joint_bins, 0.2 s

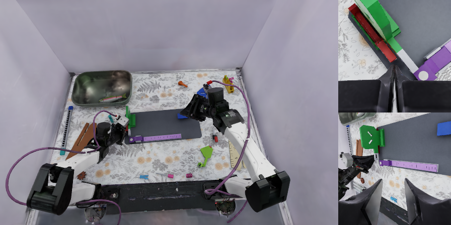R joints 16 75 67 -33 -22 40, 315 -125 235, 57 55 -61, 0 -74 -67, 38. L joints -15 78 24 16 16 14, 307 188 39, 67 -45 -59, -57 -82 -2, 0. Camera -81 -27 966, 48 -3 -88, -4 -100 1

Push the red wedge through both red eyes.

128 128 128 128 128 128 105 129 131 130 128 129 129 0
